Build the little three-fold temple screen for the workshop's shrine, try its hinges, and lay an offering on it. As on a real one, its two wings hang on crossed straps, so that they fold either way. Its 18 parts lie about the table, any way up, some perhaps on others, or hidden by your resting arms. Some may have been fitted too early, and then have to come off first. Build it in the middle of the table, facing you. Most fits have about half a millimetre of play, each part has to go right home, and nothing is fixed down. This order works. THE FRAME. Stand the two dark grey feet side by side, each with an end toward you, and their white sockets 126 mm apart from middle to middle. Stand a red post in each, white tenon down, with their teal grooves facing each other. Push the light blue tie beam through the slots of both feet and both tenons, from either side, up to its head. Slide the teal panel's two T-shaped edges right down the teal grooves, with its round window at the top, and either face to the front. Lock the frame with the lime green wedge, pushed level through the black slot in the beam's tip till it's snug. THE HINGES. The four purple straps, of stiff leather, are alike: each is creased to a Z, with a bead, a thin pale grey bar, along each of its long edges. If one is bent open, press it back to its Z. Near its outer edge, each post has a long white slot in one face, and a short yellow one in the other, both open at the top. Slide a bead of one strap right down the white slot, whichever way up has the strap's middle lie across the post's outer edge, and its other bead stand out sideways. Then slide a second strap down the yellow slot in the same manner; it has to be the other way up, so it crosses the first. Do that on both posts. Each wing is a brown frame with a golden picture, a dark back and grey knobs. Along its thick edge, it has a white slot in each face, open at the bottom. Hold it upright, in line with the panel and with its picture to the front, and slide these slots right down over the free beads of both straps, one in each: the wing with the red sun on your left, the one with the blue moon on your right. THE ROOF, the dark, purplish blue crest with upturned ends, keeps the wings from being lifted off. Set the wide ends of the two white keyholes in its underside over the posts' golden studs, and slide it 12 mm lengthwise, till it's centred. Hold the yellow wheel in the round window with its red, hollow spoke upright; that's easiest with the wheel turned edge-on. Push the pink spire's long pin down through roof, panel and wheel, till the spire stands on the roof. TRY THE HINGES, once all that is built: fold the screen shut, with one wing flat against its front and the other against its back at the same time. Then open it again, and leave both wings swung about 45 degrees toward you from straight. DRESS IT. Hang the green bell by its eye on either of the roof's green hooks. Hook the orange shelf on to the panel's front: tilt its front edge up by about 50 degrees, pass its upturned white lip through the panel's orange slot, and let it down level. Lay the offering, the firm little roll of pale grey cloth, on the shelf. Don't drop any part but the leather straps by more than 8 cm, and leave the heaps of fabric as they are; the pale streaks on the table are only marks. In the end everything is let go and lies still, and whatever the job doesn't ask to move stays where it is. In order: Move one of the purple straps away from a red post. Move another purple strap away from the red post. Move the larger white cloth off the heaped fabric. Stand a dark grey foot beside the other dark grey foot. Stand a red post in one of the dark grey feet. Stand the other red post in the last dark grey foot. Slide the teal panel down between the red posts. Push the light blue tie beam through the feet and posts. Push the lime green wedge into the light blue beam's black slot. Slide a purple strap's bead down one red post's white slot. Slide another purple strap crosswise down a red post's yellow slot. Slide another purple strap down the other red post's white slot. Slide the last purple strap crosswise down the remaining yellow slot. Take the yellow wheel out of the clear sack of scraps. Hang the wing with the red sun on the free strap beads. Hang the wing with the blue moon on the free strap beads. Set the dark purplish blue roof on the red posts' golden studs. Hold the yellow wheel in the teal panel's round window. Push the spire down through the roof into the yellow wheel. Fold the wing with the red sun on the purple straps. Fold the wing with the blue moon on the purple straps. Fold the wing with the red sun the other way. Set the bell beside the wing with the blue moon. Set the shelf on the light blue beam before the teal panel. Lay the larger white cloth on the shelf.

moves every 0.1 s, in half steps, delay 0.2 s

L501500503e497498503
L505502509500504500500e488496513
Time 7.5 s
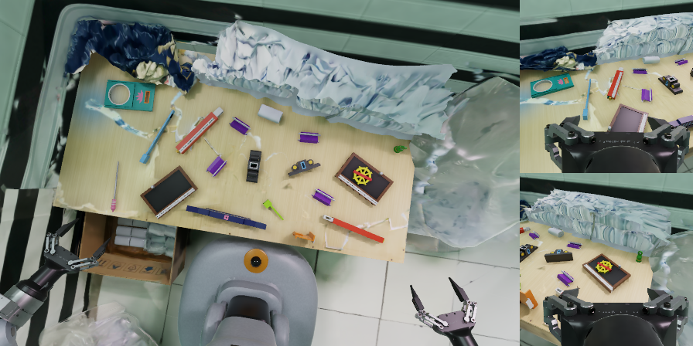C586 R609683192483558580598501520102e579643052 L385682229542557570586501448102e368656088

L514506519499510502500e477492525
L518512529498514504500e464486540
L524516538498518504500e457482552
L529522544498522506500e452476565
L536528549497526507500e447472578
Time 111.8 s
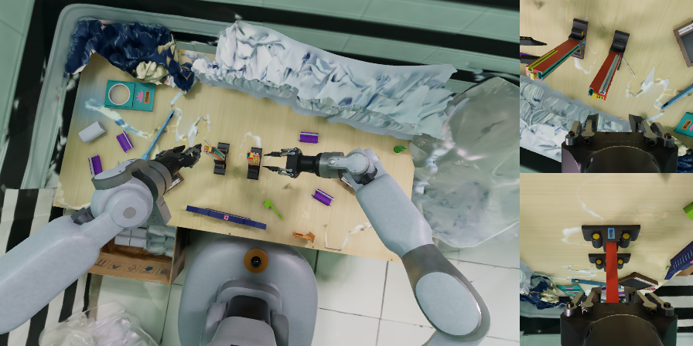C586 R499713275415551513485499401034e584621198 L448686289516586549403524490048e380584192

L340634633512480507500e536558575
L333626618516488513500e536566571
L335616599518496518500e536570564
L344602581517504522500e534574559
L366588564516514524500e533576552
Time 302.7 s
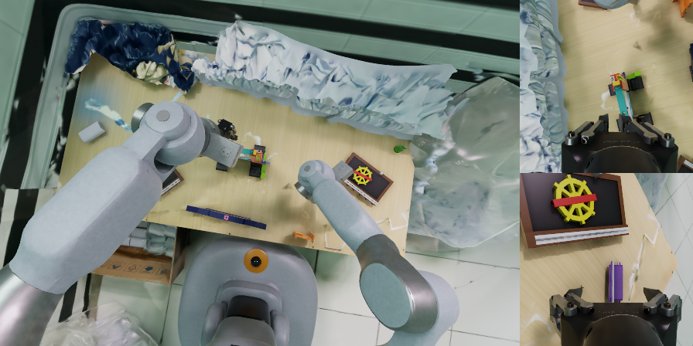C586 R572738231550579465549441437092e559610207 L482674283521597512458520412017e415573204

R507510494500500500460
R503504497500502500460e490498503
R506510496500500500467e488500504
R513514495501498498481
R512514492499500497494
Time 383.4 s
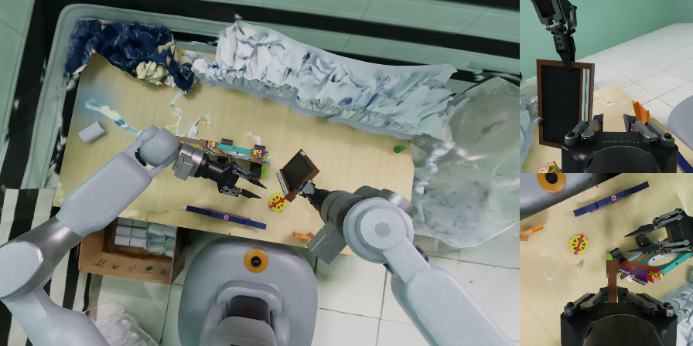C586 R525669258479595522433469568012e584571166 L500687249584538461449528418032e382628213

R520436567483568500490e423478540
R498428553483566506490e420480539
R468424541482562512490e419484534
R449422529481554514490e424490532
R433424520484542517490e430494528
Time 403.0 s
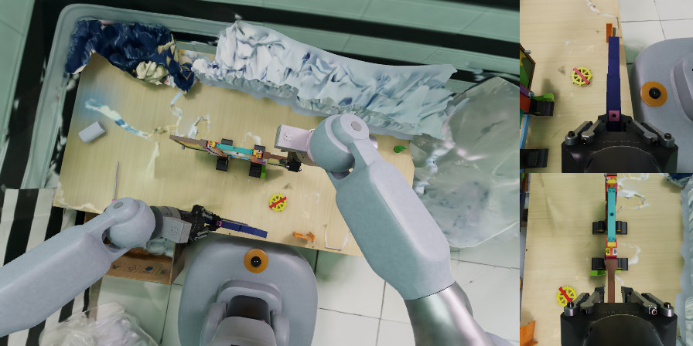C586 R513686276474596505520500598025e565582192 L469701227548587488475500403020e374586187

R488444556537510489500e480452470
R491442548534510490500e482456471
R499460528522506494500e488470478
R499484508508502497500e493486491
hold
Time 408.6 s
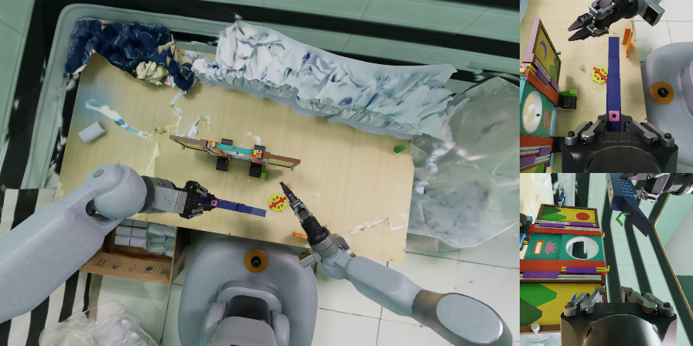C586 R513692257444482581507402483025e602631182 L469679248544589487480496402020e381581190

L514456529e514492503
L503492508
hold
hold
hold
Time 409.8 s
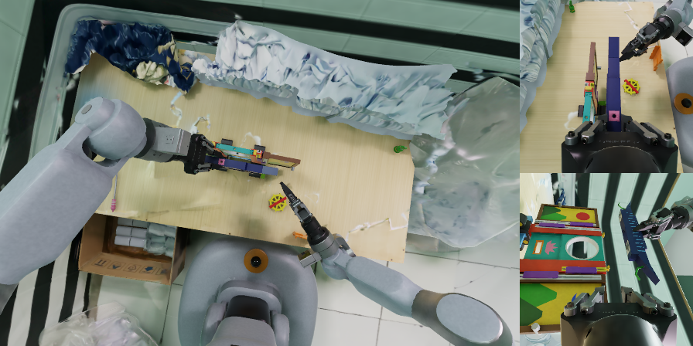C586 R513692257444482581507402483025e602631182 L477675274548587489480498402020e396583204

L504514528e517514518
L501500509
hold
hold
hold
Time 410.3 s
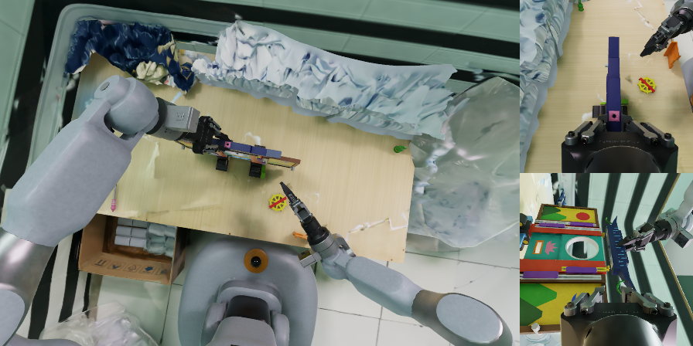C586 R513692257444482581507402483025e602631182 L479679282548587489480499402020e403588211

L510500497
L519502497
L519502495
L517502496
L512504496
L512504496
L512504496
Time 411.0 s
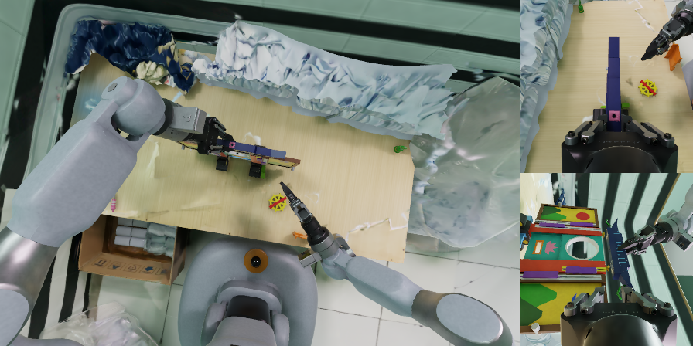C586 R513692257444482581507402483025e602631182 L482679281548587490480500402020e405587212

L512502496
L510502496
L508502497
L505502498
hold
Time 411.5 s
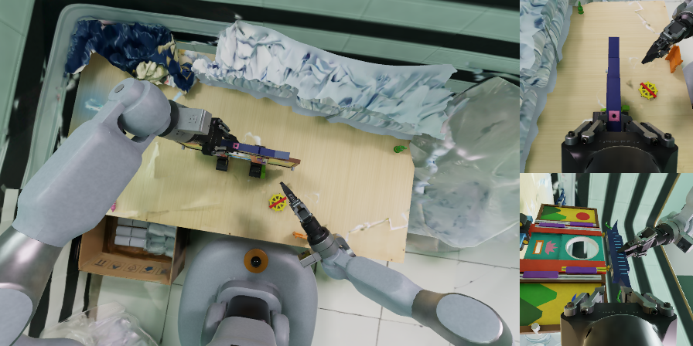C586 R513692257444482581507402483025e602631182 L484680281548587490480500402020e406587212

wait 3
L501502498501498498490
hold
L499502497
L499504502
L499508502
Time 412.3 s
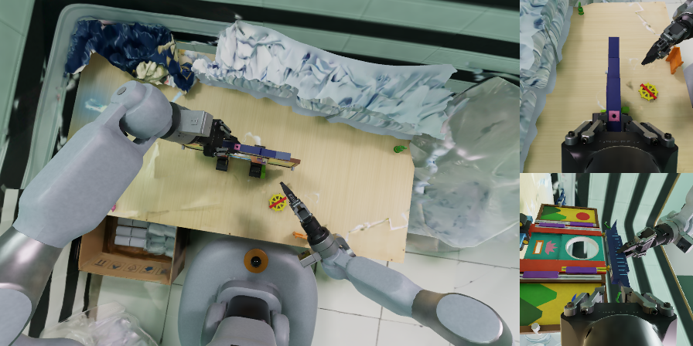C586 R513692257444482581507402483025e602631182 L485680280549587490480500402020e405587212

L499510502
L498510499
L498512499
L498510499
L497506501
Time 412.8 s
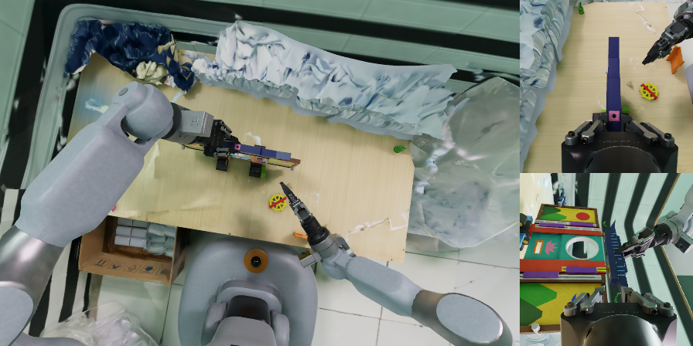C586 R513692257444482581507402483025e602631182 L485682280549587490480500402020e405588212

hold
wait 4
L498502499500500500508
hold
L500502500
L500504500
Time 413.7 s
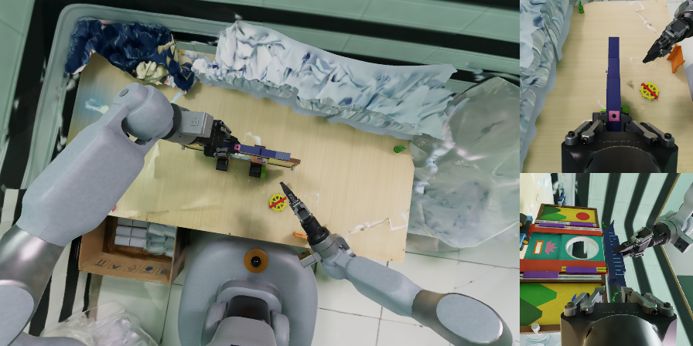C586 R513692257444482581507402483025e602631182 L485683280549587490480500402020e405588213

L500504500
L500504500
hold
L500504500
L497502501
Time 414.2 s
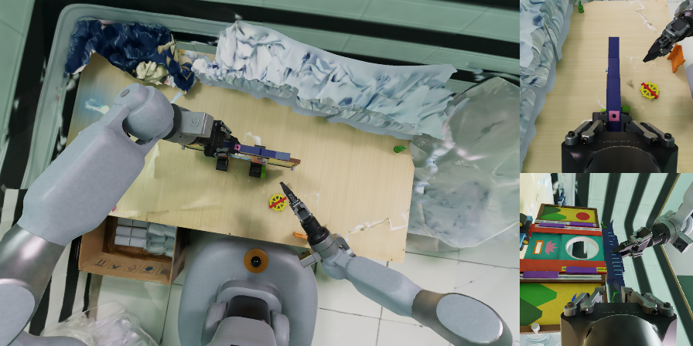C586 R513692257444482581507402483025e602631182 L485683280549587490480500402020e405588213

L496502500
L494500500
L493500501
L493500501
L493500501
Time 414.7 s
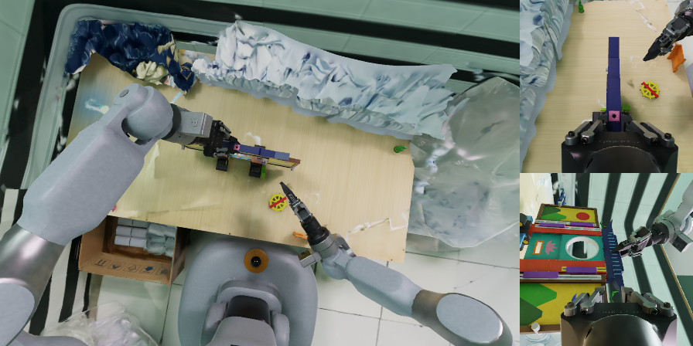C586 R513692257444482581507402483025e602631182 L484684280549586490480500402020e405589213

L493500501
L491500501
L490500503
L490500503
L493500501
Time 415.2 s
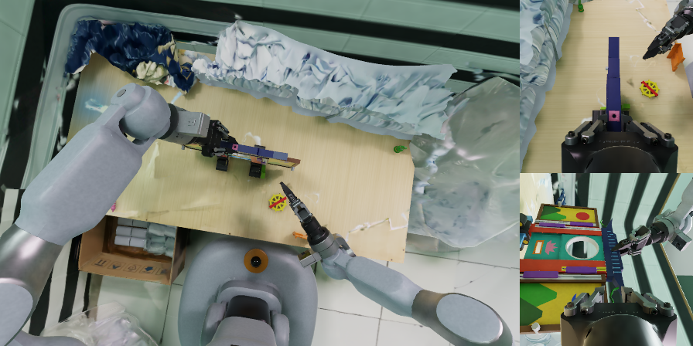C586 R513692257444482581507402483025e602631182 L483684281549586490480500402020e404589213

L493500501
L495500502
L496500500
hold
hold
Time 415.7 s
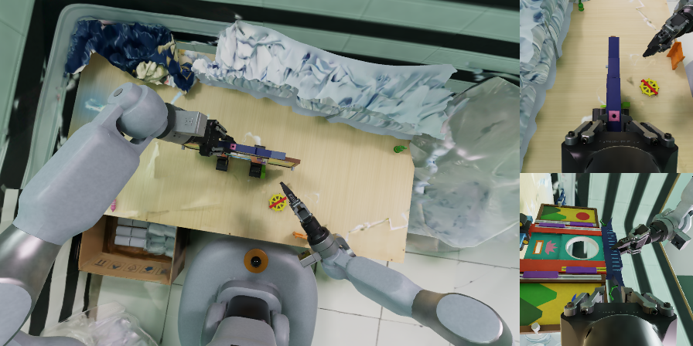C586 R513692257444482581507402483025e602631182 L482684281549586490480500402020e404589212

hold
L500498500500500500514
L500498500500500500514
L500498500500500500511
L500496500
L488476504
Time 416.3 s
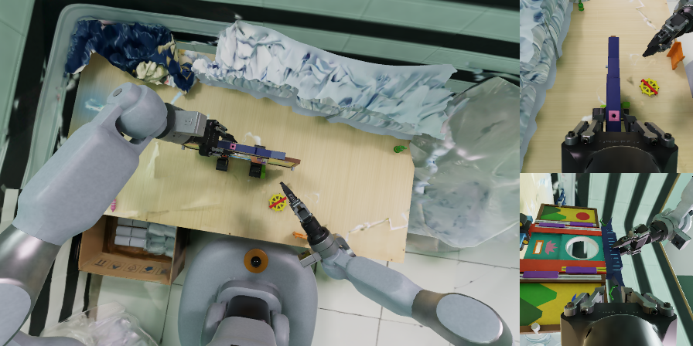C586 R513692257444482581507402483025e602631182 L482683281549586490480500402033e403588212

L476458505
L469446511
L470446509
L484468508
L496490505
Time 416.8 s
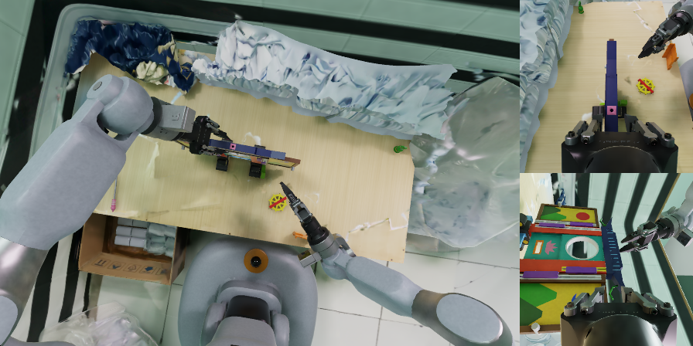C586 R513692257444482581507402483025e602631182 L476674281549586489480499402034e402587210

hold
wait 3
R523504501e509502489
R585516504500504500500e535502456
R657532501496510500500e558502416
R695544489492514499500e566502391
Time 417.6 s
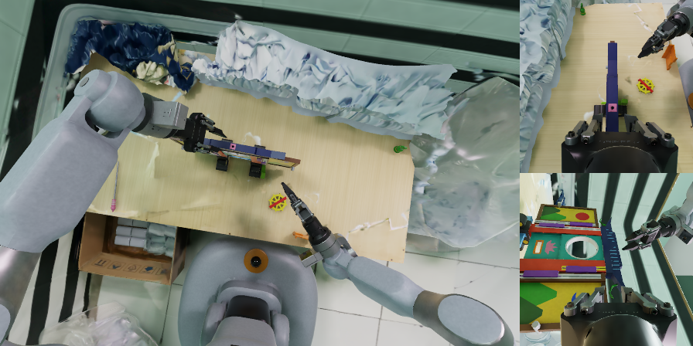C586 R519692257444481580508402483025e605631177 L476673282549586490480500402034e401586209

R681546474493512497500e556502393
R624534477494510498500e534502427
R557516488496506498500e513500469
R510504496
hold
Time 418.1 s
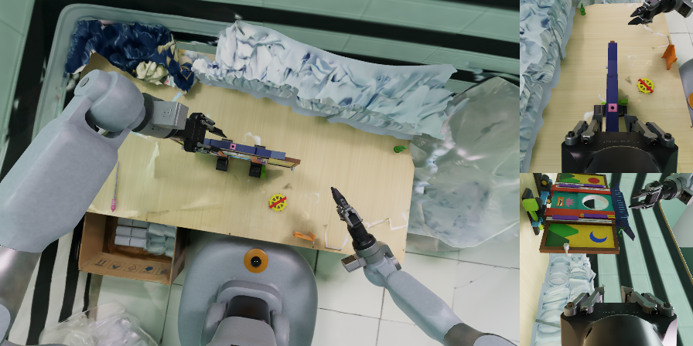C586 R554701253450486586506401488025e616631159 L476673282549586490480500402034e402585209

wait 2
L519494490502508505500e513494501
L568478465510530517500e546478504
L627460431521554528500e585458502
L661448406531568536500e611448493
L654452397534568540500e616450487
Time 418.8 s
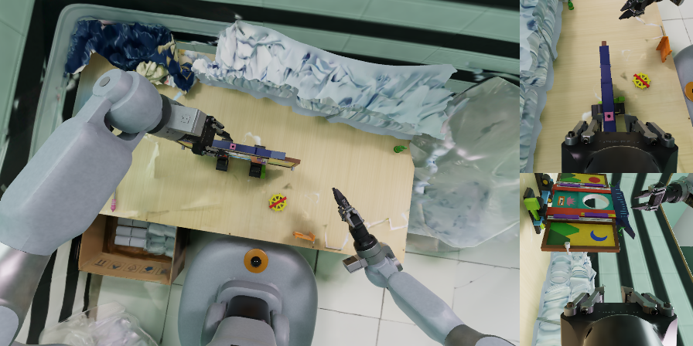C586 R554701253450486586507401487025e616631159 L487670276535593489461504408034e410582209

L631462406530560534500e602462483
L584476437520538519500e566478486
L535490473509514506500e525492493
L506496496
hold
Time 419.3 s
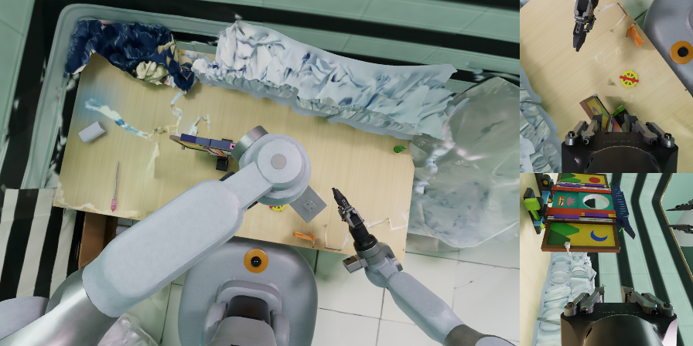C586 R554701253450486586507401488025e616631159 L513663257509600501426507433034e431574207

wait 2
L500512500499502502500e501508507
L496552500498502506500e503528525
L491604494496504509500e503558546
L490650481493510512500e502586564
L494676467493514512500e504608571
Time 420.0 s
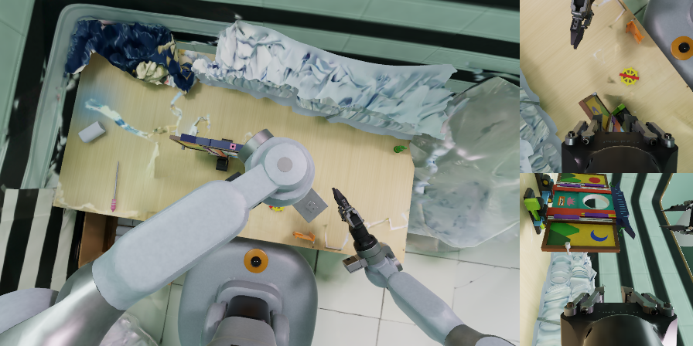C586 R554701253450486586507401488025e616631159 L511673259505600502425505434034e431581212

L499688454494514510500e501626567
L505686439493516508500e500638558
L513674430495516502500e498640547
L519652426496514498500e493632532
L520624428495512496500e494616519
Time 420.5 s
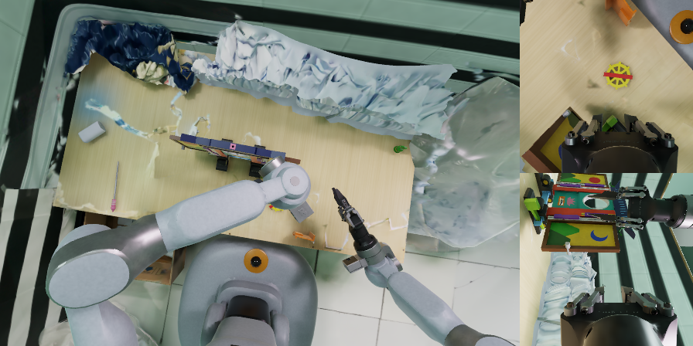C586 R554701253450486586507401488025e616631159 L511718250496600501417497444034e431608226

L520590441496510494500e494590510
L513552462498506495500e494554504
L508518481e497522501
L502502494
hold
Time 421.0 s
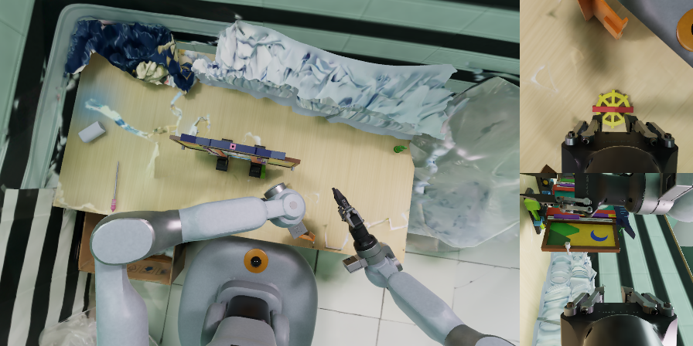C586 R554701253450486586507401488025e616631159 L514738239499600499413499450034e430629230

hold
hold
L500508500500500500540
L500516500500500500540
L500512500499500502540
L501506498499500502522
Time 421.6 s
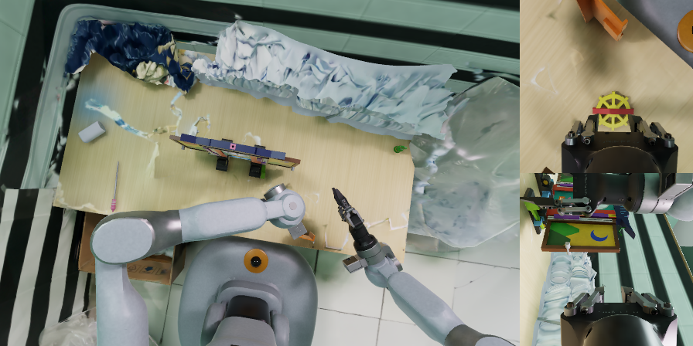C586 R554701253450486586507401488025e616631159 L514740239500600500413500450064e430630230

L500512500500500500510
L498520499
L498522499
L500514500
L500510500
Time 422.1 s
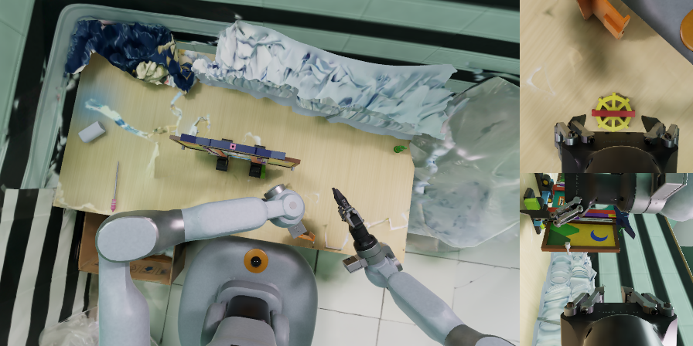C586 R554701253450486586507401488025e616631159 L514743239499600500413499450086e431632230

L500512500
L500512500
L501512498
L500512500
L498512499e508496501
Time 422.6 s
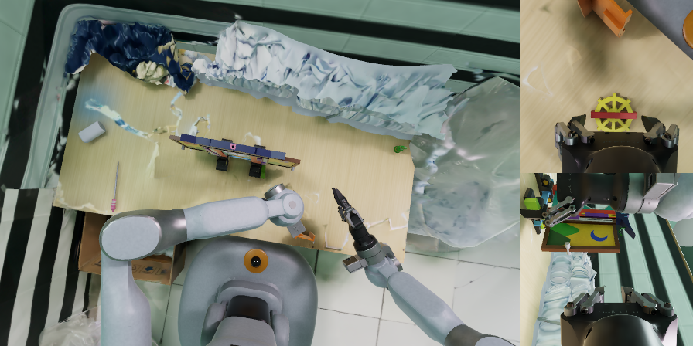C586 R554701253450486586507401488025e616631159 L514745239499600500413499450086e431633230

L498508499e506492500
L500502500500502500460
L502500501500500500460
L500500500500500500460
L500500500500500500460
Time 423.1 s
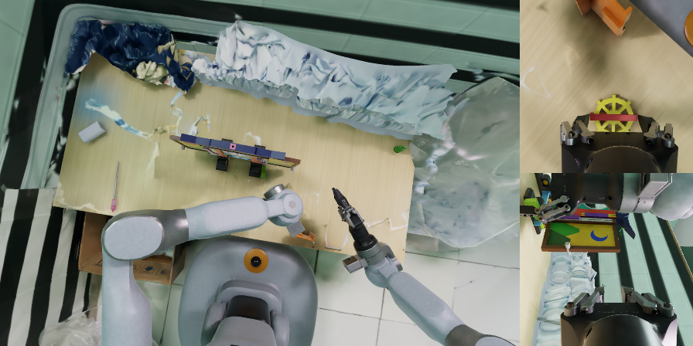C586 R554701253450486586507401488025e616631159 L514747239499600499413499450073e432633230

L500500500500500500460
L500500500500500500460
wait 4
L501480498e491506501
L501442498e472520499
L504430500e467524497
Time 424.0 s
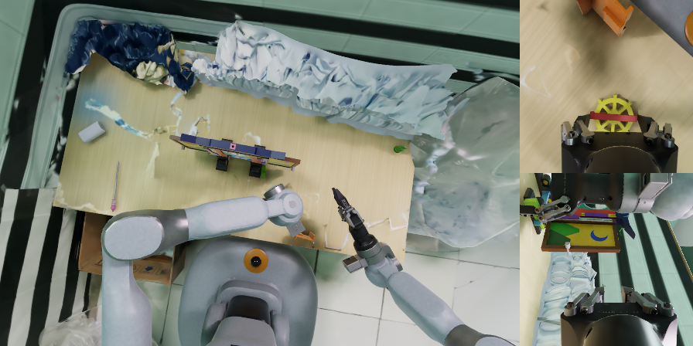C586 R554701253450486586507401488025e616631159 L513746239499600500413499450073e431634230

L510460497e481512499
L506490496
hold
hold
hold
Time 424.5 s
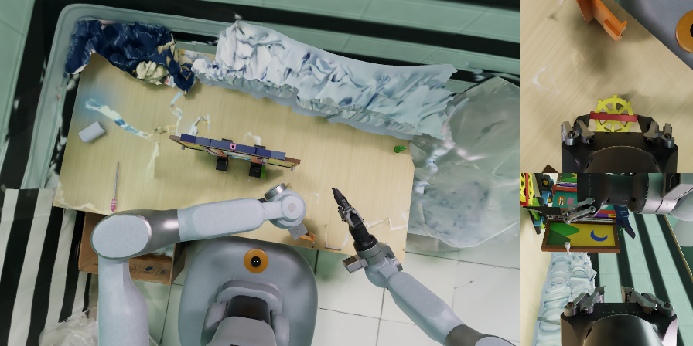C586 R554701253450486586507401488025e616631159 L514737239499600500413499450073e425634229

L491498507e492492499
L465496529503502497490e470466499
L432490556507504494490e440432493
L399480569506502490490e415404481
L382466567503498482490e396388464
L377454552500490474490e386386445
L391440534497482464490e385394427
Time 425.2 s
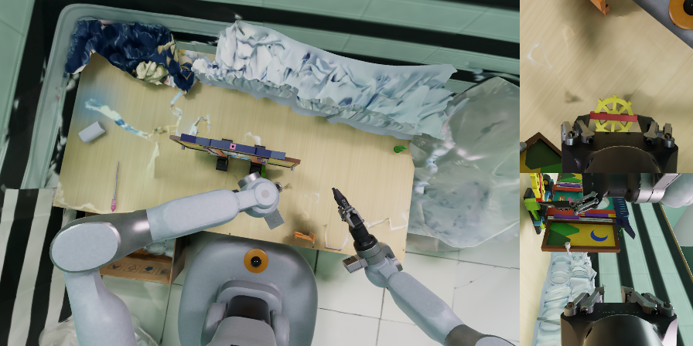C586 R554701253450486586507401488025e616631159 L497733250511599501413510452073e411619224

L412428516496478457490e389410416
L436420509495474453490e400430412
L459420505495472453490e417450419
L474430505496476462490e438470434
L485456500499486476490e463484459
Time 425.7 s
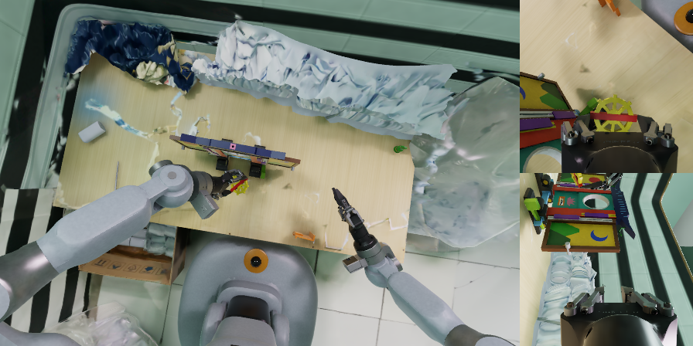C586 R554701253450486586507401488025e616631159 L480714256550587504436540434073e386599208

L494482500501496492490e485494483
L497498497
hold
hold
hold
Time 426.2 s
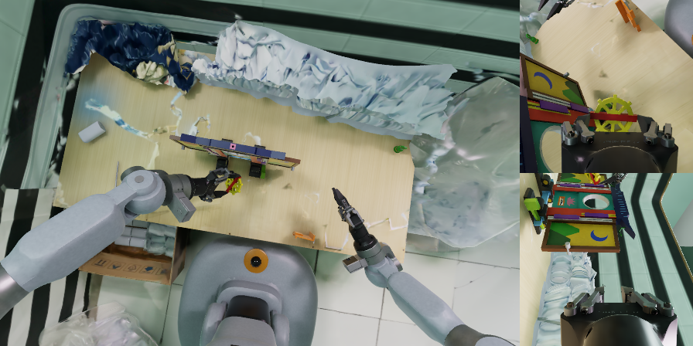C586 R554701253450486586507401488025e616631159 L478708256558581506444545431073e379596200

R495500502498498499500e499498502
R478500511496494498500e498496506
R453498520494490498500e495496511
R427496526491484496500e493492517
R406494529490478494500e491488522
R392490527489474489500e488486525
R381488523488470487500e487484527
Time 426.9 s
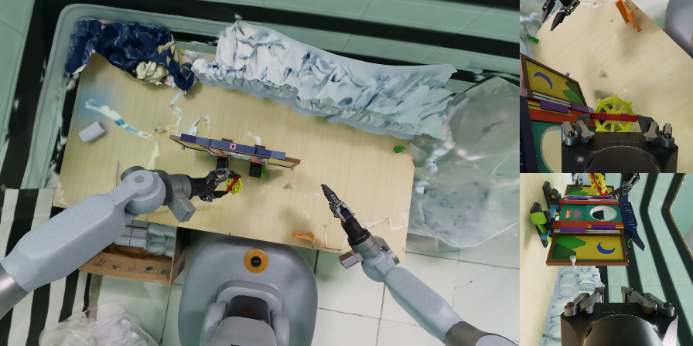C586 R541703257441495580503400497025e614629162 L478708256558581507444546431073e379596200

R374486513489468485500e486482529
R371486504489468478500e483480532
R375486494491466475500e481478531
R383482485494464472500e481478531
R396486479497468471500e482478529
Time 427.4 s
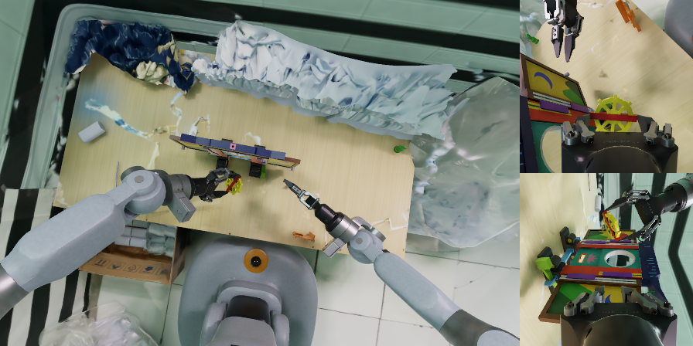C586 R510704259422519559483402508025e611625168 L478708256558581507444546431073e379596200

R410486476499470470500e481478527
R424490474502470468500e481480525
R442488478506474470500e482480523
R456490482506480474500e484482519
R467492485505484478500e488484514
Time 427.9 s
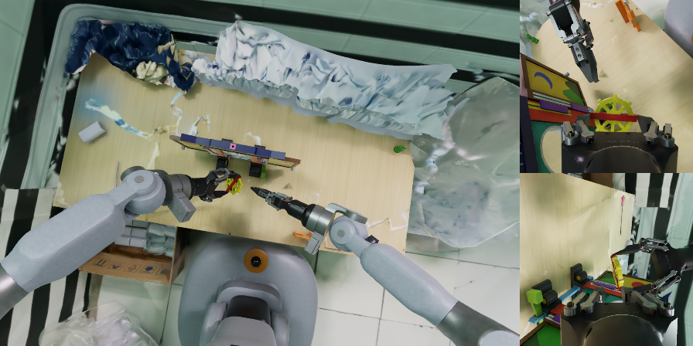C586 R489704253418544537453412501025e607620175 L478708256558581507444546431073e379596200

R477494488505488483500e489488511
R485492494504492491500e493492506
R491494496e497496503
hold
hold
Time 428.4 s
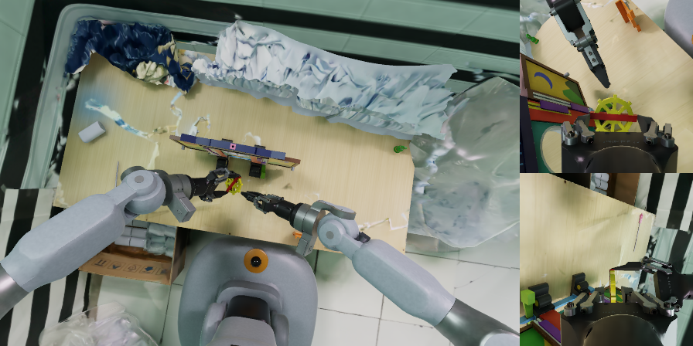C586 R484703251421553531442418494025e604618177 L478708256558581507444546431073e379596200

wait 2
R492504503503500499495
R487508505503502499495
R483512506
R481514505
R484512507
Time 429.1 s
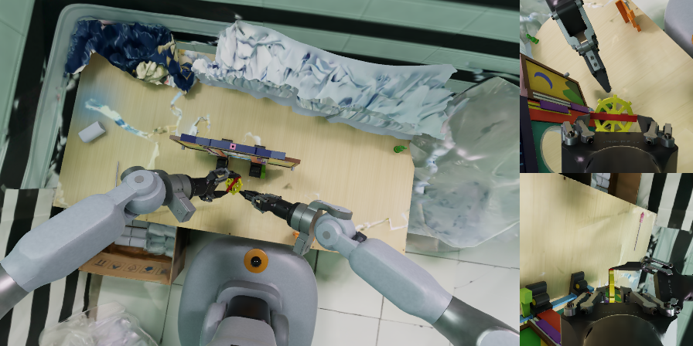C586 R482704251422554532442419493021e603618179 L478708256558581507444546431073e379596200

R491508505
R494506504
R491506505
R491506505
R491506505
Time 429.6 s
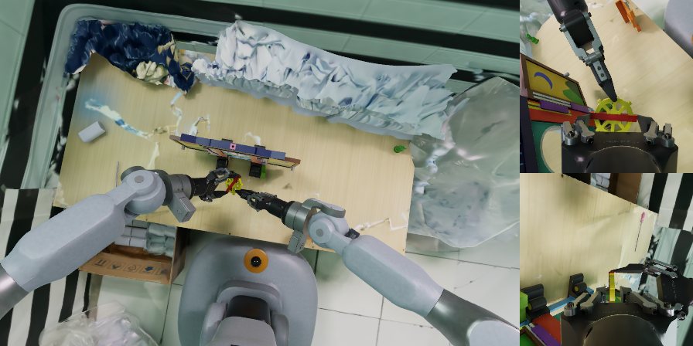C586 R479706252422554532442419494021e601619182 L478708256558581507444546431073e379596200

R493506506
R492506503
R495504502
R497502501500500500479
R499502502500500500479
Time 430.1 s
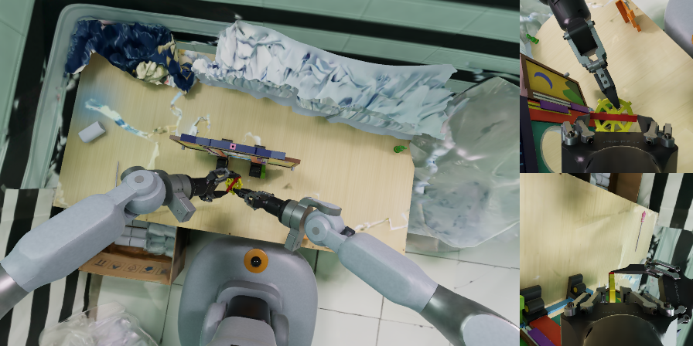C586 R477707253422554532442419493021e599620184 L478708256558581507444546431073e379596200

R501502503500500500490
R499500502499500502493
R499500502499500502493
R499500502500500500493
hold
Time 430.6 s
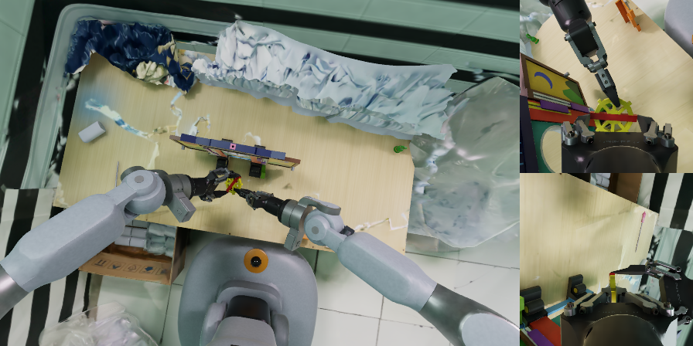C586 R477707253422554532442419494008e599620184 L478708256558581507444546431073e379596200

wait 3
L500500500500500500514
L500500500500500500514
L498498499500500500511
L497498501
L478472500
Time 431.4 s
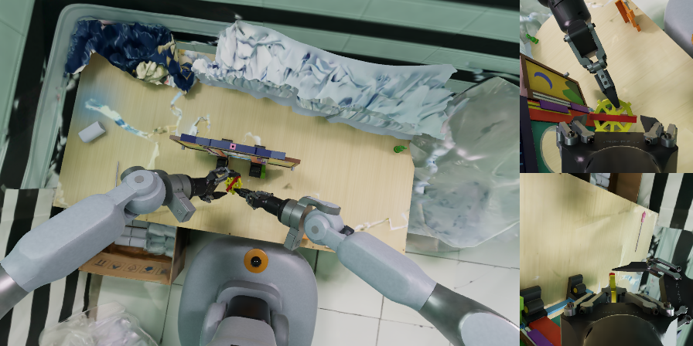C586 R477707253422554532442419494008e599620184 L478708256558581507444546431086e378595199

L458446496
L471458503
L492488503
L499502497
hold
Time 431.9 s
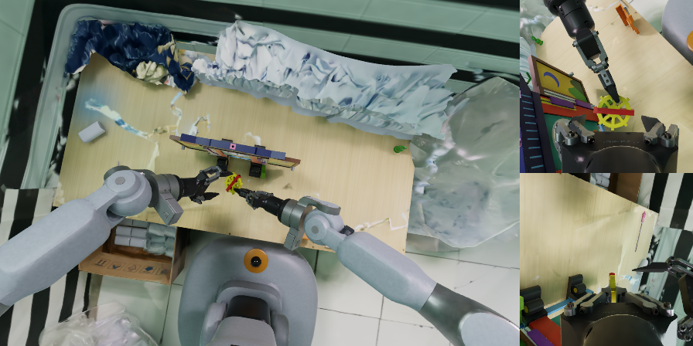C586 R477707254422554532442419494008e599620184 L473701255558581507444546431086e373594194

hold
L497502501
hold
L487496501500502500500e489508491
L454480501501508498500e460526471
L412466503505512498500e429550441
L374464507508514501500e417568423
L358474505507512503500e422578416
